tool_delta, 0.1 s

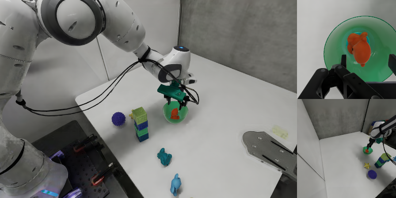R 121 611 592, -1 100 -1, -81 -1 58, 70. Camera 733, -3 68 73, 100 5 0

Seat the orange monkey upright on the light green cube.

R494498516501499496499
